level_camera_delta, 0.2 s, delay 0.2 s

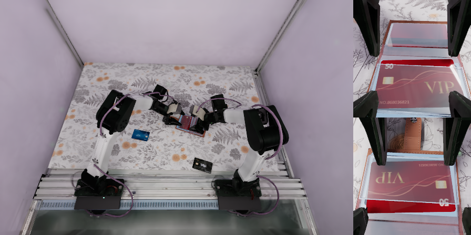R 122 825 442, -67 72 19, 27 -1 96, 87. L 59 829 461, 86 45 -23, -26 0 -96, 66. Camera 850, 4 87 49, 100 -4 0

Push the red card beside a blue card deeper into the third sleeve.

R500504495498499501501 L499503501499498503499
